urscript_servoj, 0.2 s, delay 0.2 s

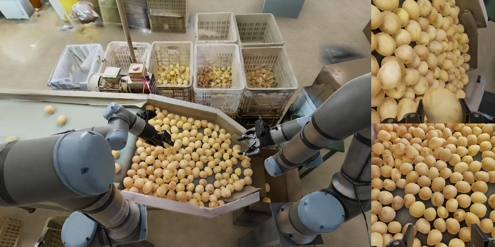R joints -71 -111 -153 21 133 -50, 337 -219 45, 10 75 -66, 98 -17 -5, 72. L joints -85 -94 -136 -54 51 21, 359 113 72, -13 -65 -75, -16 -74 66, 46. Camera -123 36 950, 56 -1 -83, -6 -100 -3
servoj([-1.2394, -1.9459, -2.6662, 0.3684, 2.3158, -0.8753]) # right
rq_move(46) # right
servoj([-1.4811, -1.6441, -2.3651, -0.9386, 0.8906, 0.3718]) # left
rq_move(121) # left

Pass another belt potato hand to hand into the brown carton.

servoj([-0.9229, -2.2353, -2.5397, 1.0456, 2.2354, -0.3914]) # right
rq_move(44) # right
servoj([-1.7221, -1.8770, -2.3046, -0.5668, 0.7051, 0.0362]) # left
rq_move(237) # left
